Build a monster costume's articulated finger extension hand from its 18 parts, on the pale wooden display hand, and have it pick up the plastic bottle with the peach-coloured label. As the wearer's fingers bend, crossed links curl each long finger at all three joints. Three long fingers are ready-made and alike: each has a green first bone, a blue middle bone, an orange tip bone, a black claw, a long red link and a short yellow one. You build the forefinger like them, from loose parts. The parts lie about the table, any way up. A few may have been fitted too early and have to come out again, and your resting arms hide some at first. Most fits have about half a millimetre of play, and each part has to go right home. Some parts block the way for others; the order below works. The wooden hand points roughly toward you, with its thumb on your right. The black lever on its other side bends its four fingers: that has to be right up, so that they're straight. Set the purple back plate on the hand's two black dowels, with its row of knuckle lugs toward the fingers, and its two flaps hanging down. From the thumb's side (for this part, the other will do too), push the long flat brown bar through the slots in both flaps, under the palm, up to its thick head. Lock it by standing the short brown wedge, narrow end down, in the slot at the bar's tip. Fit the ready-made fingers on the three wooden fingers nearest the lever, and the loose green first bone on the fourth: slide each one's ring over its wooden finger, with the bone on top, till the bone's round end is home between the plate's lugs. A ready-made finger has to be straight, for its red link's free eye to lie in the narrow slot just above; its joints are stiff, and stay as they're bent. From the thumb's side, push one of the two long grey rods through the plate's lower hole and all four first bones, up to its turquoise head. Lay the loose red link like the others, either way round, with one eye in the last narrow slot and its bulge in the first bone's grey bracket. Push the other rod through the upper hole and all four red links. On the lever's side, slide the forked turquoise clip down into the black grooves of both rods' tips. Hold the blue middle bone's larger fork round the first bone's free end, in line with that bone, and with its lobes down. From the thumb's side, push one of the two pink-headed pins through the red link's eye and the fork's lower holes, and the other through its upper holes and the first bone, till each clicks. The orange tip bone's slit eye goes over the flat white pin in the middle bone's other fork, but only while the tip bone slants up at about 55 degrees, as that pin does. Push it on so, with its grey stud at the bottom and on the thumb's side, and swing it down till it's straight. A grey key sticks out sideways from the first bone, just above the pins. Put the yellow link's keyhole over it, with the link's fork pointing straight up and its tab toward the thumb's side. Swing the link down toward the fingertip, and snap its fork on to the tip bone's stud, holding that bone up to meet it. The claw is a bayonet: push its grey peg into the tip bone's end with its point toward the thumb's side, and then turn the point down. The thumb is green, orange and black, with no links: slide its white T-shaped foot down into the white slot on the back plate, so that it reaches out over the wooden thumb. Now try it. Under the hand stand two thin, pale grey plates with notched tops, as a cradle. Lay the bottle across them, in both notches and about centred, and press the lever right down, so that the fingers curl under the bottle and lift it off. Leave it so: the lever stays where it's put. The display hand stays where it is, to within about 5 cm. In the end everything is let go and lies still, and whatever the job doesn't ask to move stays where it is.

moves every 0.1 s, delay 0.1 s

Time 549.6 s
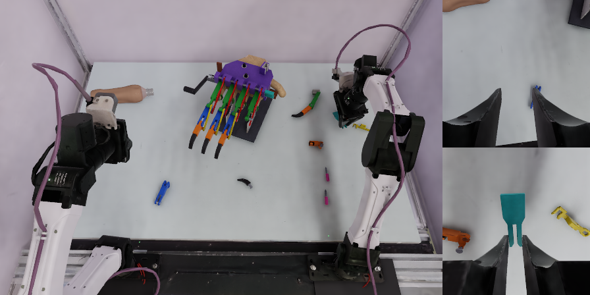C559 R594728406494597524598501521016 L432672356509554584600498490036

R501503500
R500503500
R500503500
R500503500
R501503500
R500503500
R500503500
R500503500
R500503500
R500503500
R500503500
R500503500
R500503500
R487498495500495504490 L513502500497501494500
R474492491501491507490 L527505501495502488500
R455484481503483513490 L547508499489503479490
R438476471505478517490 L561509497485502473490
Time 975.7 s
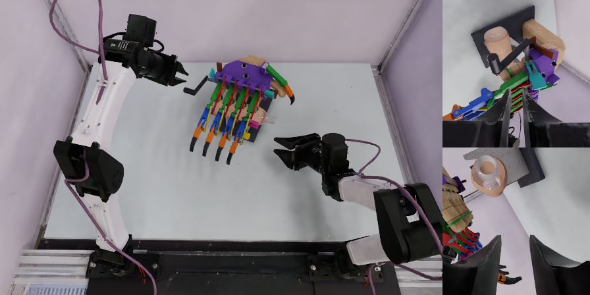C559 R536713378447541574499587451034 L468672407525582551536443574011

L490524490486493505500
L490519495489495504500
L492517498491496503500
L494517499492496502500
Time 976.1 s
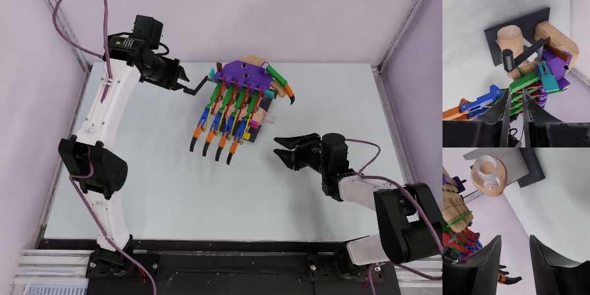C559 R536713378447541574499587451034 L467674404521587546536450579011

L495518499493497502500
L495513499494498501500
L496507499497498501500
L497503500
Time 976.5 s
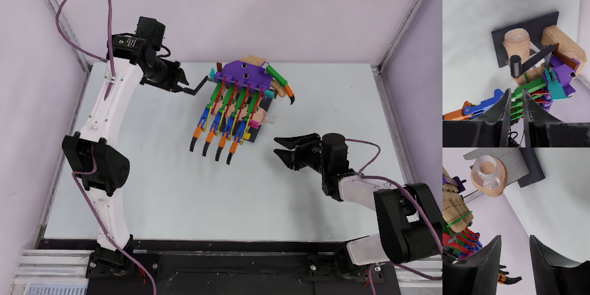C559 R536713378447541574499587451034 L466678404518590540535456583011

L499498501
L500497501
L500498501
L500497501
L500497501
L500497501
L500497501
L500498501
L500498500
L500498500
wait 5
L501507506
L501516511
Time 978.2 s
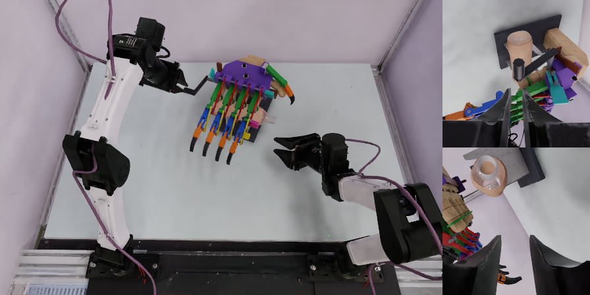C559 R536713378447541574499587451034 L466678404517590540534457584011

L501523512
L500528510499500501500
L500526506498500501500
L500522503
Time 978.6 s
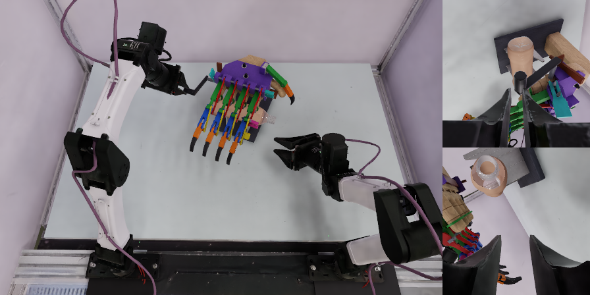C559 R536713378447541574499587451034 L466684406517590539533457584011

L499522501499501501500
L499524500498501501500
L499528500498501501500
L499532499498500501500
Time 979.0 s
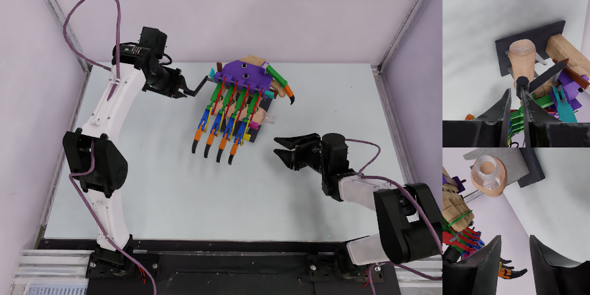C559 R536713378447541574499587451034 L466687406517590540533456584011

L499530500
L499530501499500501500
L500528502500501501500
L500526503501501500500
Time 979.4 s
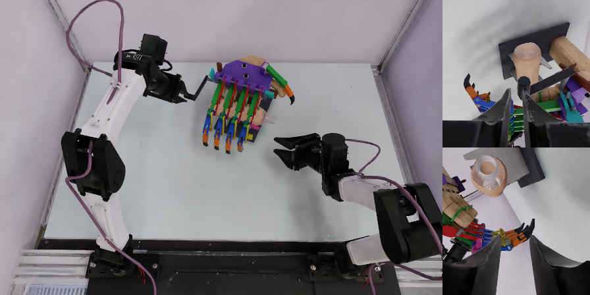C559 R536713378447541574499587451034 L465691405517590540533456584011

L500521503
L500520504501501500500
L501520504502500500500
L501522505
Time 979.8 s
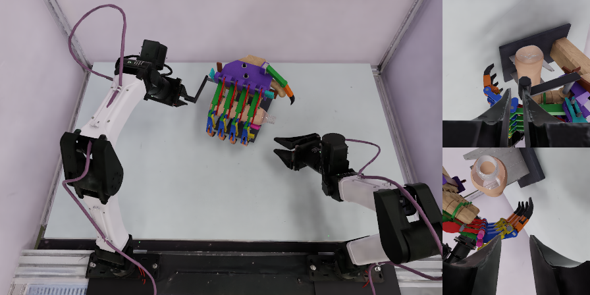C559 R536713378447541574499587451034 L465694405518589542532454583011

L501523506502500500500
L501521505
L501518505
L500515504
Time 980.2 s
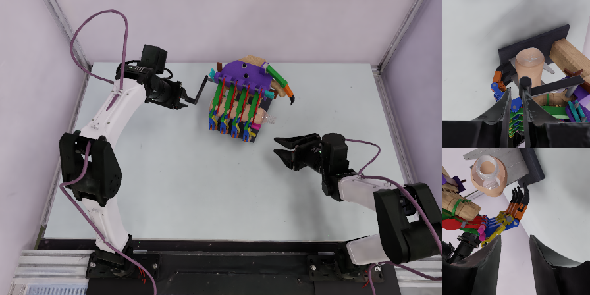C559 R536713378447541574499587451034 L465697406519588544532452582011

L500513504
L500513504
L501513504
L501513504
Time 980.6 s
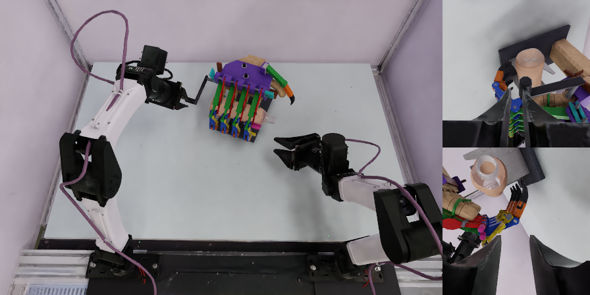C559 R536713378447541574499587451034 L465697406519588544532452582011

L500513504
L500512504
L500511504
L500511503
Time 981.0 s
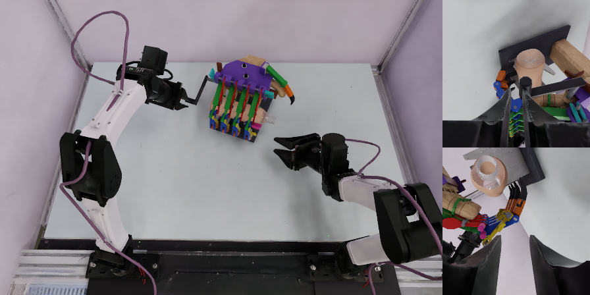C559 R536713378447541574499587451034 L465698406519588544532452582011

L500511503
L500511503
L500510503
L500510503
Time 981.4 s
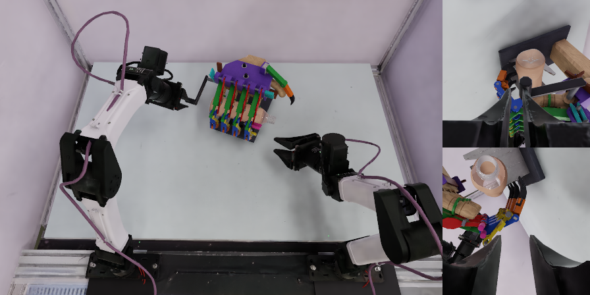C559 R536713378447541574499587451034 L465698406519588544532452582011

L500510503
L500503501
L499497498
L499494499497500501500
L500492501494500502500
L501491503491500504500
L501498502488501505500
L500508495485501506500
L501512490484501506500
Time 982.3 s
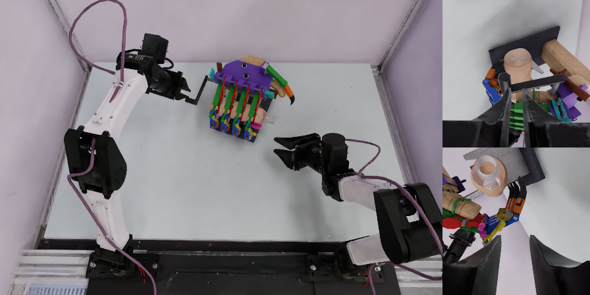C559 R536713378447541574499587451034 L466692411518588544532453582011

L500515487487501505500
L501515488490501503500
L501519487494501502500
L502522489496501501500
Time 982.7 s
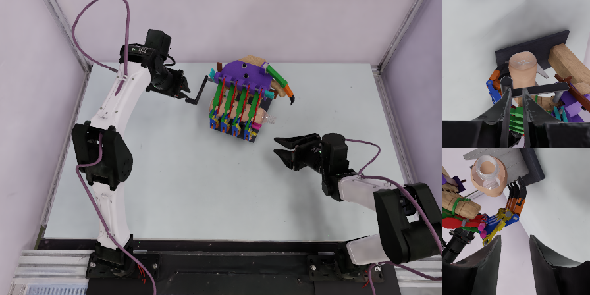C559 R536713378447541574499587451034 L466694411515592537533460585011

L502525490498501501500
L502521492500501500500
L503515496
L504516498503501499500
